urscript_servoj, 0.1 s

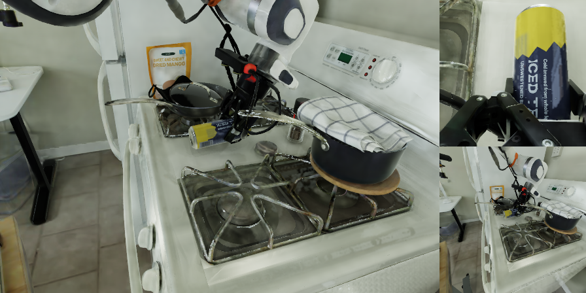R joints -13 42 23 -74 -5 84 25, 592 62 48, -50 11 -86, 27 96 -4, 58. Camera 229 -367 366, 54 65 -54, 79 -61 5
servoj([-0.2318, 0.7272, 0.3965, -1.2904, -0.0843, 1.4706, 0.4379])
rq_move(87)

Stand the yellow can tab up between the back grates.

servoj([-0.2352, 0.7182, 0.3985, -1.2984, -0.0797, 1.4685, 0.4406])
rq_move(205)
